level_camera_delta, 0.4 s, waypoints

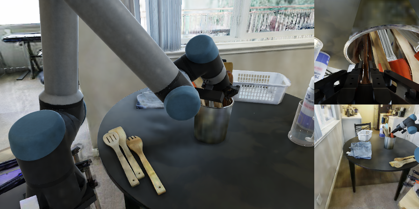R 234 327 700, 44 72 54, -81 6 59, 10. Camera 506, -1 45 89, 100 3 0

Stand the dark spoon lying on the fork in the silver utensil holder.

R498510498500500500493
